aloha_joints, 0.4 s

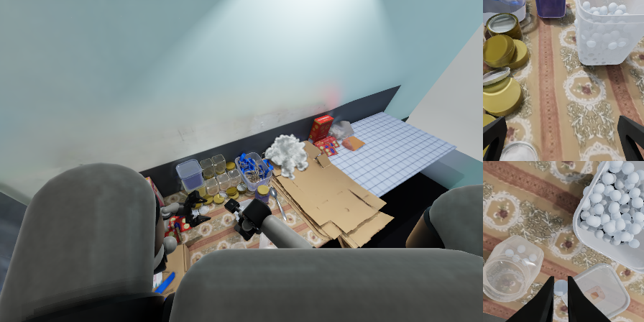R joints 12 11 -50 -112 -21 83 -13, 343 48 137, 19 15 -97, 75 -66 4, 10. L joints -5 13 26 -40 -27 -44 -79, 449 227 90, 27 -81 -52, -95 -31 0, 89. Torso joints 440. Base. Camera 67 59 804, 69 1 -72, 0 -100 -1
[-0.084, 0.228, 0.456, -0.699, -0.478, -0.773, -1.376, 0.99, 0.201, 0.188, -0.870, -1.950, -0.371, 1.454, -0.222, 0.12, 0.440, 0.000, 0.000, 0.000]

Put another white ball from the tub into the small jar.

[-0.084, 0.228, 0.456, -0.699, -0.478, -0.773, -1.376, 1.00, 0.187, 0.325, -0.992, -2.033, -0.359, 1.377, -0.255, 0.09, 0.440, 0.000, 0.000, 0.000]
